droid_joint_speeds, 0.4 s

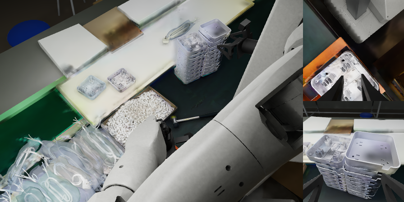R joints 45 -3 -3 133 -4 -19 1, 361 -241 240, 94 1 -35, 1 -100 0, 89. L joints 23 69 -78 -118 -23 8 54, 227 226 56, -19 -23 -95, -77 63 1, 26. Camera -11 562 980, 41 -40 -82, -70 -71 0

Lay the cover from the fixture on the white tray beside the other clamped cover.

[0.00, 0.00, 0.00, 0.00, 0.00, 0.00, 0.00, 0.01, -0.33, 0.15, 0.21, -0.08, 0.60, 0.54, -0.60, 0.71]
